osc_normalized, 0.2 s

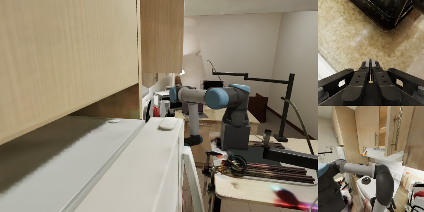R 470 -352 56, 35 -37 -86, -71 -70 1, 1. Camera 254 1135 883, 19 -95 -26, -98 -19 0

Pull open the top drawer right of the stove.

[-0.203, -0.178, -0.100, -0.022, -0.084, 0.251, 1.00]
